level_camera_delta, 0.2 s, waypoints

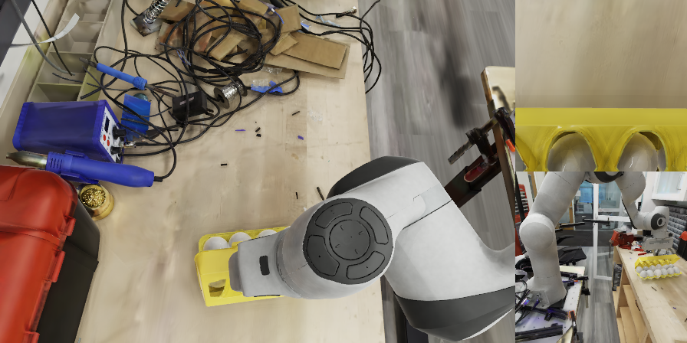R 62 575 122, -4 99 13, -99 -3 -13, 0. Camera 711, 1 89 45, 100 -1 0

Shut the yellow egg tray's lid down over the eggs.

R500505520491501497500
